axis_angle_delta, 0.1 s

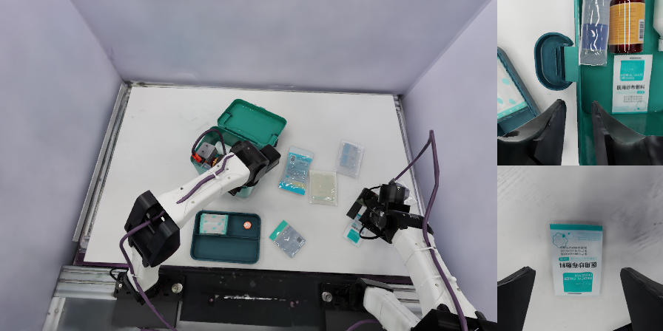R 220 -354 51, 32 -22 -92, -56 -83 1, 81. L 308 91 120, 28 51 -81, 90 -44 3, 26. Camera 49 10 866, 39 2 -92, 5 -100 0

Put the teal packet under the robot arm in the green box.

right position: 0.8 -0.3 -2.1; rotation: -0.27 -0.57 0.78 0.6; gripper: 8.2
left position: -0.2 0.7 3.6; rotation: -0.45 -0.89 0.05 3.8; gripper: 3.0
